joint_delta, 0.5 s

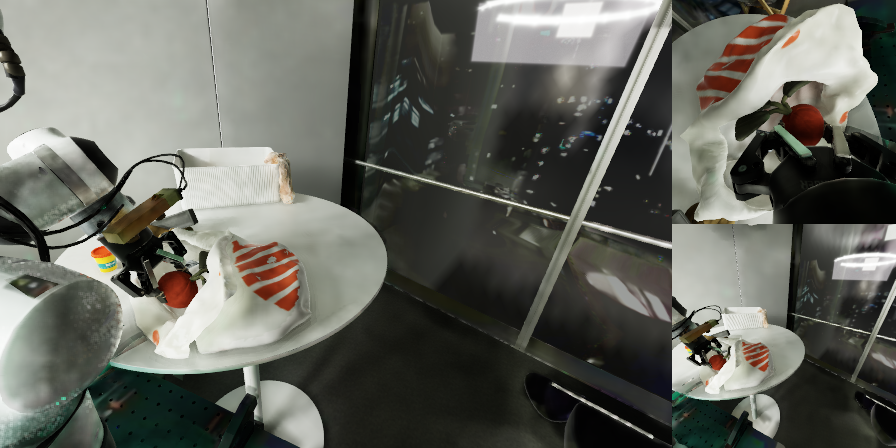R joints 13 -14 29 -162 -34 138 -23, 305 144 61, 24 -44 -87, -97 -8 -22, 66. Camera -60 -342 488, 84 32 -44, 38 -92 6

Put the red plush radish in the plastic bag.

R452566518519386462647460
